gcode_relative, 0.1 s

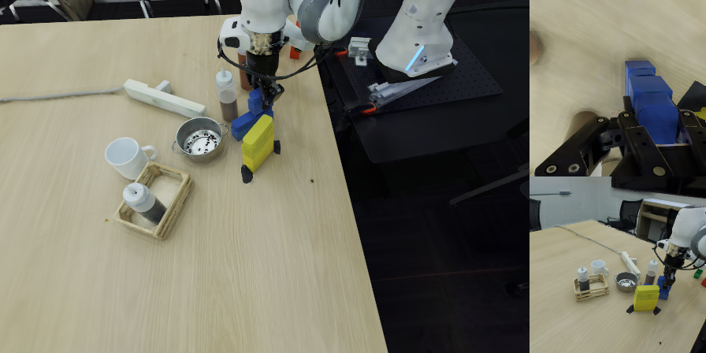R 448 107 84, 1 2 -100, -42 91 2, 32. Camera 548 592 621, -10 -44 -89, -98 21 1

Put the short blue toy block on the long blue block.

G91 G1 X-0.1 Y1.3 Z-1.4 A0.0 B0.0 C0.0 S0.1
